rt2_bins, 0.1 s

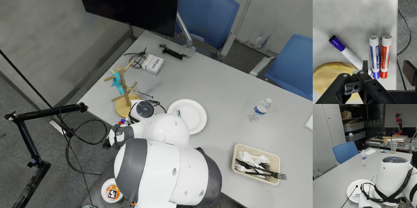R 433 295 77, 6 32 -95, -98 19 0, 58. Camera 120 -36 1068, 43 26 -87, 51 -86 0

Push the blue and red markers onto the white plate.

0 127 129 126 128 128 130 86
